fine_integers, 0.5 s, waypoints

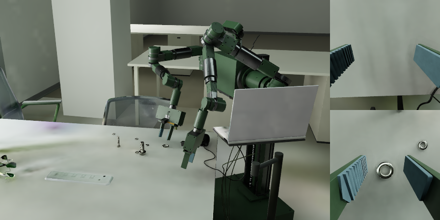R 454 86 64, 36 20 -91, 49 -87 1, 51. L 460 402 70, 27 -1 -96, -65 -74 -18, 86. Camera 1033 1675 827, -32 -88 -34, -94 34 0
45362,8615,6390,-28785,-7637,-6158,5095,46003,40201,7032,-28178,11017,-3966,8577

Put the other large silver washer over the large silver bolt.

44933,8328,1437,-28787,-7614,-6151,5126,46003,40201,7032,-28178,11017,-3966,8577
